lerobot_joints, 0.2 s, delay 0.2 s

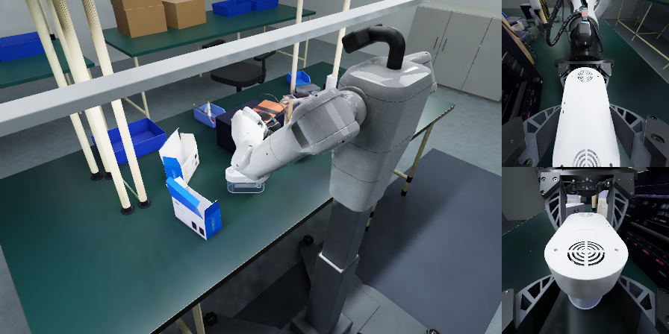R joints -31 -45 -30 -51 72 -41 51, 411 -172 24, 12 89 -44, 99 -14 0, 61. L joints 47 -81 -36 -62 2 17 -65, 418 -126 77, -11 -69 -72, -99 16 1, 70. Camera -356 752 867, 59 -53 -61, -67 -74 0
{"right_j1.pos": -30.7, "right_j2.pos": -45.4, "right_j3.pos": -29.8, "right_j4.pos": -50.8, "right_j5.pos": 71.7, "right_j6.pos": -41.2, "right_j7.pos": 50.7, "right_grip.pos": 68, "left_j1.pos": 47.4, "left_j2.pos": -81.0, "left_j3.pos": -35.8, "left_j4.pos": -61.6, "left_j5.pos": 2.5, "left_j6.pos": 17.3, "left_j7.pos": -64.7, "left_grip.pos": 78}

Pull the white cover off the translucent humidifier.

{"right_j1.pos": -30.7, "right_j2.pos": -45.4, "right_j3.pos": -29.8, "right_j4.pos": -50.7, "right_j5.pos": 71.8, "right_j6.pos": -41.2, "right_j7.pos": 50.6, "right_grip.pos": 52, "left_j1.pos": 46.8, "left_j2.pos": -79.8, "left_j3.pos": -36.6, "left_j4.pos": -65.8, "left_j5.pos": 2.3, "left_j6.pos": 20.8, "left_j7.pos": -66.2, "left_grip.pos": 62}
